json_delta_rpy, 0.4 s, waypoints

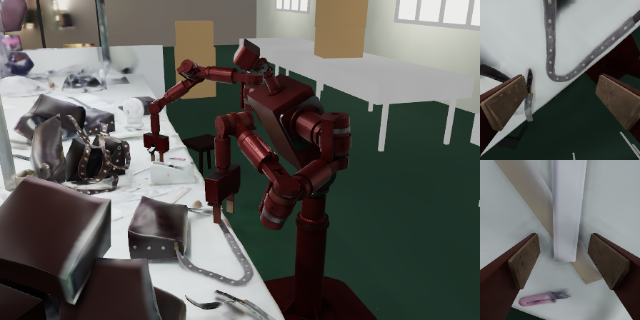R 558 -715 22, 1 1 -100, 63 -77 0, 50. L 489 355 214, 0 0 -100, -70 -71 0, 74. Base. Head -22 60. Camera 821 1576 853, -28 -90 -34, -95 30 0

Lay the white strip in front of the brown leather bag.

{"right": {"position": {"x": -2.0, "y": -1.5, "z": -7.2}, "rotation": {"roll": -0.1, "pitch": 0.2, "yaw": 0.0}, "grip": 0.67}, "left": {"position": {"x": 0.0, "y": -0.1, "z": 0.0}}, "base": {"forward": -0.1, "left": 0.0, "turn_left": 0.0}, "head": {"pan": 0.1, "tilt": 0.0}}
